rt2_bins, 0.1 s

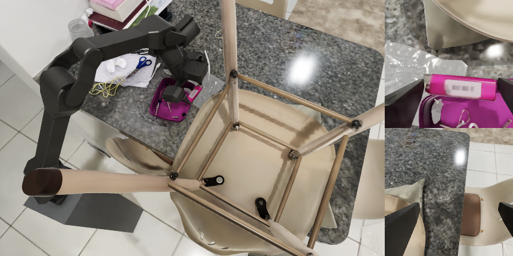R 348 -391 277, 76 2 -65, 2 -100 0, 86. L 428 142 65, 2 -45 -89, -99 10 -7, 77. Camera 21 -10 648, 43 17 -89, 36 -93 0

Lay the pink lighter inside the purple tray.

0 128 128 128 128 128 128 0 125 134 126 127 128 141 46
